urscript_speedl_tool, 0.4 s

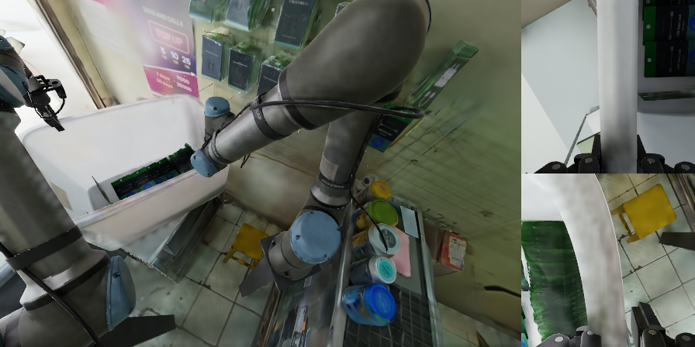R -70 674 503, 0 100 0, 63 0 -78, 26. L -721 668 622, 0 100 0, 64 0 -77, 26. Camera 663, 15 80 59, 98 -19 0

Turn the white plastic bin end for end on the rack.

speedl(in_tool([-0.005, 0.007, 0.000, 0.00, 0.00, 0.02]), a=5) # right
rq_move(255) # right
speedl(in_tool([0.006, -0.003, -0.002, 0.01, 0.00, 0.02]), a=5) # left
rq_move(255) # left
